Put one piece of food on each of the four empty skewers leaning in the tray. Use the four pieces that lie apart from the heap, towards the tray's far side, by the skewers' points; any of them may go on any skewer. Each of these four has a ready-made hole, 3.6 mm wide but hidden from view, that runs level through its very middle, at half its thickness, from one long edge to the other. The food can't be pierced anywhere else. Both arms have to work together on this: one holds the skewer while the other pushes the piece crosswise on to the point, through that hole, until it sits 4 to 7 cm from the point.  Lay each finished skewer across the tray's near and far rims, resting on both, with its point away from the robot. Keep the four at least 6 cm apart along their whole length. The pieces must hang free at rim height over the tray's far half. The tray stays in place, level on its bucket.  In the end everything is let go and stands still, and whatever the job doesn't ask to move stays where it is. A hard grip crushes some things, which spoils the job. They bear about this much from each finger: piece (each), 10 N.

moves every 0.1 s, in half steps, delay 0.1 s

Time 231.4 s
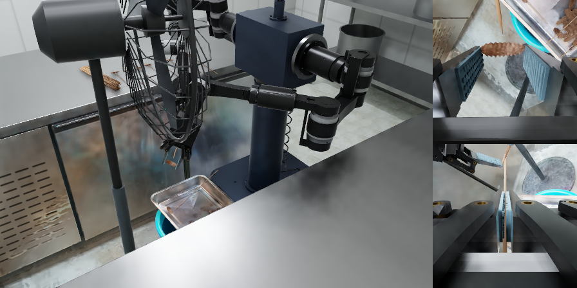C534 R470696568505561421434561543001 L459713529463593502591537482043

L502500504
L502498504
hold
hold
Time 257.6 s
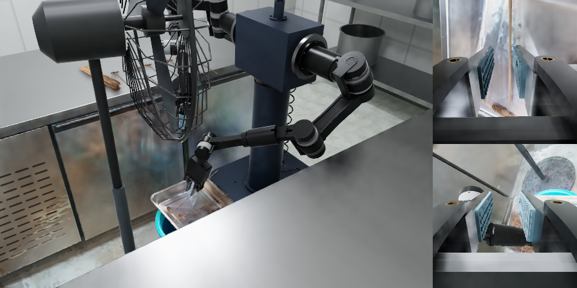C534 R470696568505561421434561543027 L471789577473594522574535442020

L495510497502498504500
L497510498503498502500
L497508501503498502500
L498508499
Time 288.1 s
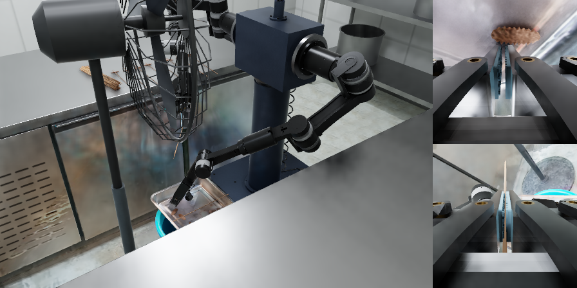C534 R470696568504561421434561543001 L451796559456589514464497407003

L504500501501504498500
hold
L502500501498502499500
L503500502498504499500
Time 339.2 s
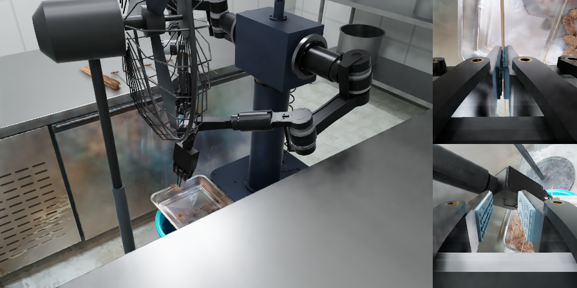C534 R470696568504561421434561543027 L464760555481597515573524436001

L496526502498508503500
L496526502499506504500
L498528503501506503500
L498528503499508502500
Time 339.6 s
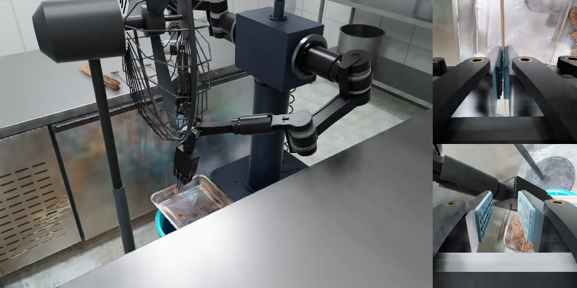C534 R470696568504561421434561543027 L463766556479597515568526431001

L497526505499508502500
L496526502499508502500
L496526502499508502500
L496526502499506502500
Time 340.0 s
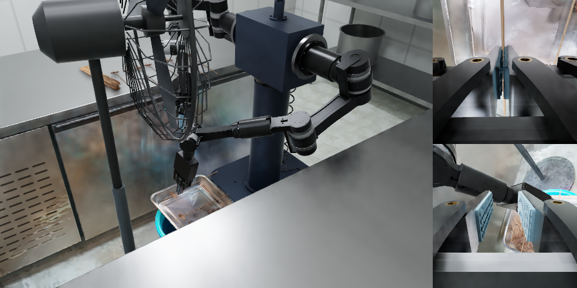C534 R470696568504561421434561543027 L462771556478596515563526427001

L498526503500506500500
L499526502
L499514502500502500500
L499512502
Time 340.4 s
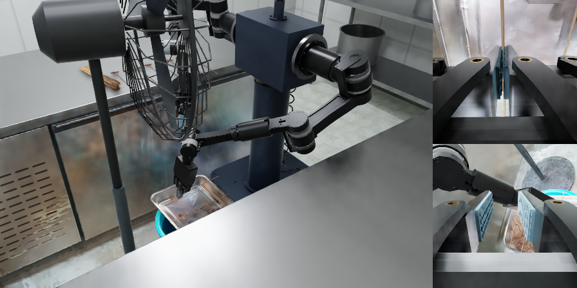C534 R470696568504561421434561543027 L462777556479596516561526425001

L499518502500504500500
L499518502
L499514502
L499514502
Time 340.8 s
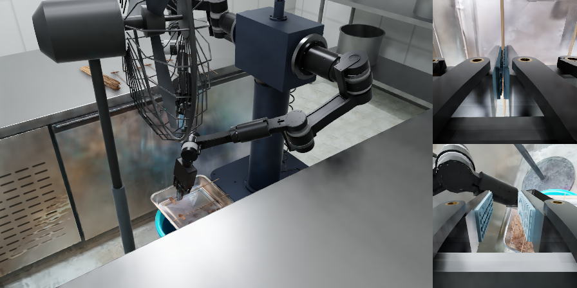C534 R470696568504561421434561543027 L461780556479596516559526423001

L499514502
L499512502500502500500
L500512500
L500510500
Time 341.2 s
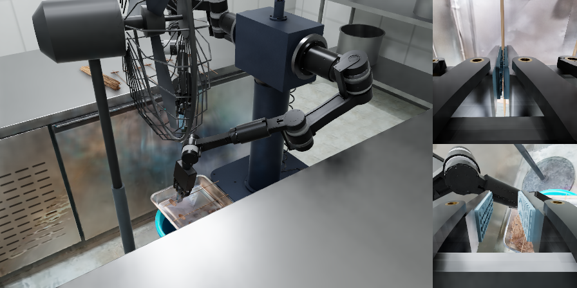C534 R470696568504561421434561543027 L461783556479596516558526423001

L502508501
L502508501
L499508502
L500508500
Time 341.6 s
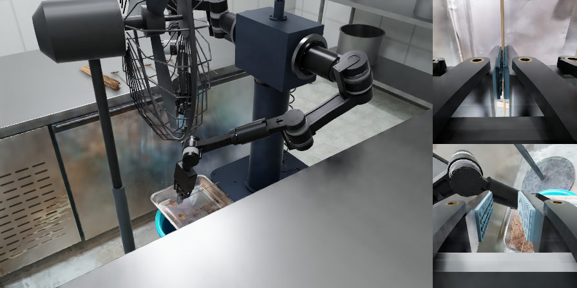C534 R470696568504561421434561543027 L461785556479596516558526423001

L500506500
L500504500
L500504500
L500504500
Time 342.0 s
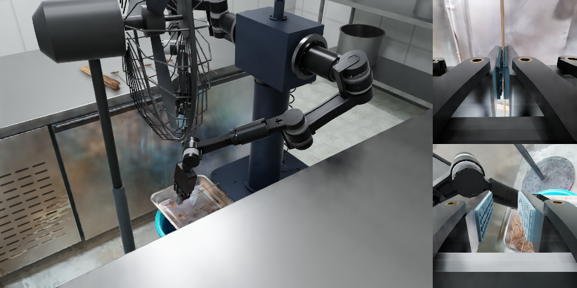C534 R470696568504561421434561543027 L461786556479596516558526423001

L499504502
L500506500
L500506500
L500504500
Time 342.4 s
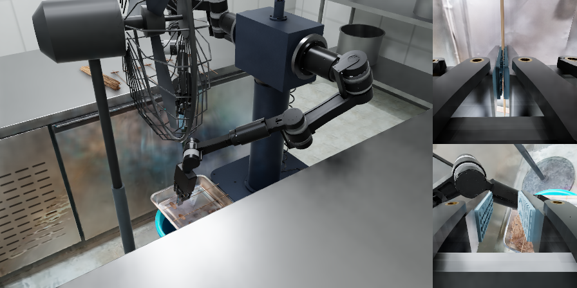C534 R470696568504561421434561543027 L461787556479596516558526423001

L499504502
L502504501
L502504501
L500506500
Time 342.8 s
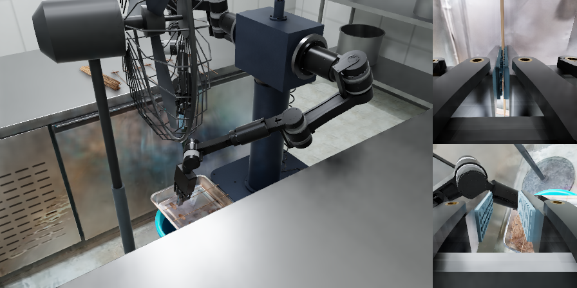C534 R470696568504561421434561543027 L461788557479596516558526423001

L499504502
hold
hold
hold
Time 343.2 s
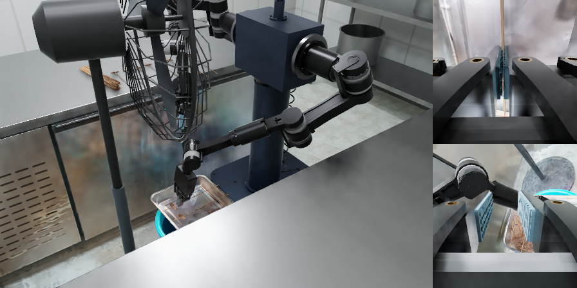C534 R470696568504561421434561543027 L461788557479596516558526423001

hold
L500500500499500502540
L501500498499500502540
L500500500500500500540
L498500499500500500540
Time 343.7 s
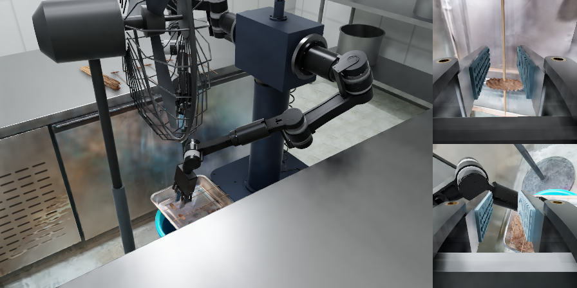C534 R470696568504561421434561543027 L461788557479596516558526423029

L500500500500500500540
L500500500500500500529
L500500500500500500514
hold
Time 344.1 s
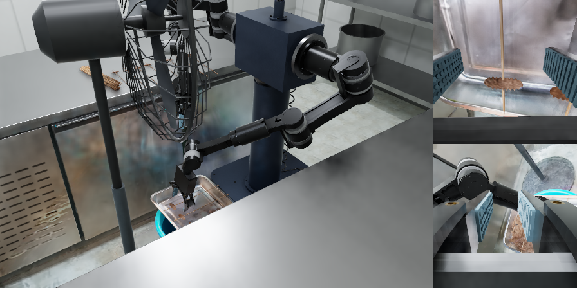C534 R470696568504561421434561543027 L461788557479596516558526423080

hold
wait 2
L500488500
L500476500
L502474497
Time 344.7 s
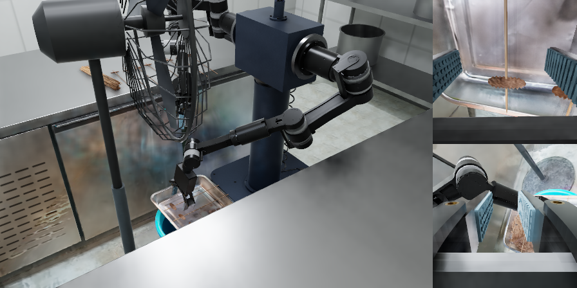C534 R470696568504561421434561543027 L461787557478596517558526423081

L505476496501502498500
L502486497
L501496498
hold
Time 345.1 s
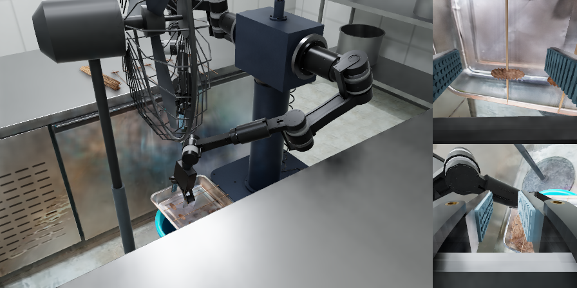C534 R470696568504561421434561543027 L461783557479596517558526423081

hold
hold
L506486499499500497500
L521448495501504488500
L540402491503510481500
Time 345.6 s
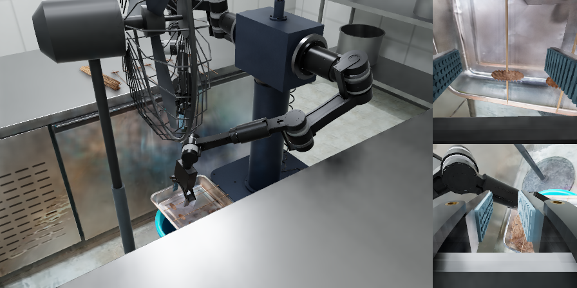C534 R470696568504561421434561543027 L463780557482597517558525422081

L559370487505514475500
L573360484504516473500
L569374484500514478500
L550418490500510486500
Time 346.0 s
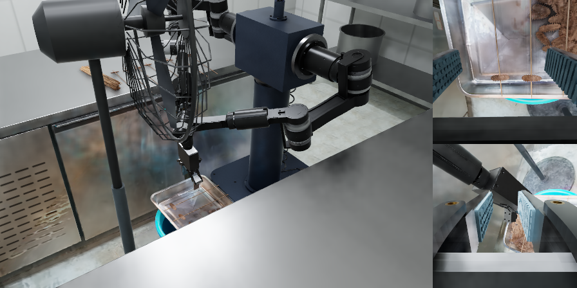C534 R470696568504561421434561543027 L477753554502598521553516417081

L519470493499504494500
L502496497
L500500500
hold
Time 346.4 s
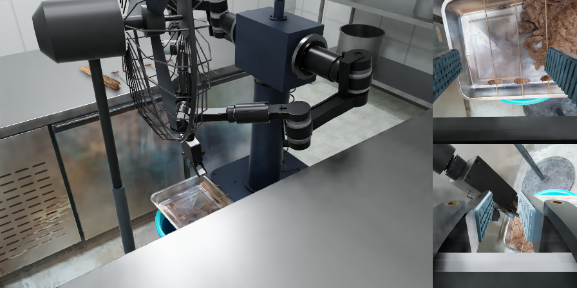C534 R470696568504561421434561543027 L481746553507598520552514416081

hold
hold
hold
hold
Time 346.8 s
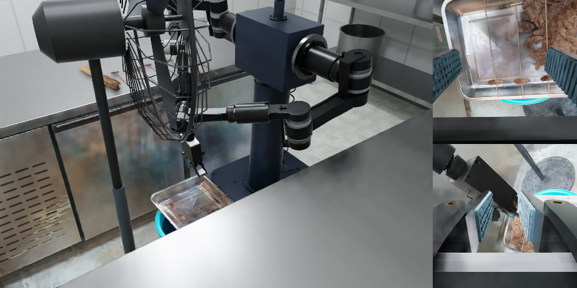C534 R470696568504561421434561543027 L481746553507598520552514416081

hold
hold
hold
hold
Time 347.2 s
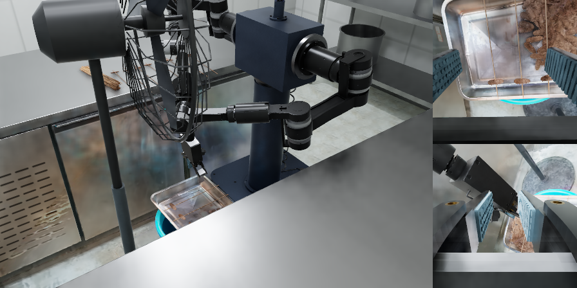C534 R470696568504561421434561543027 L481746553507598520552514416081

hold
hold
hold
hold
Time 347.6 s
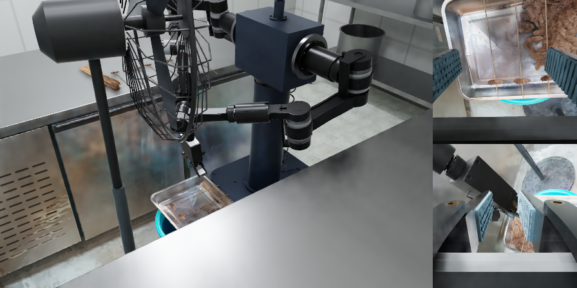C534 R470696568504561421434561543027 L481746553507598520552514416081

done
